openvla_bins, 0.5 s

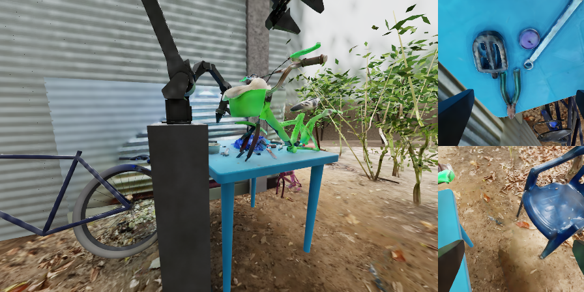R 232 -334 388, 76 63 18, 8 19 -98, 86. L -8 -184 1097, -30 93 21, -9 20 -98, 83. Camera 205, 0 -98 -19

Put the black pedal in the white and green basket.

128 128 128 128 128 128 254 124 141 147 127 121 132 246
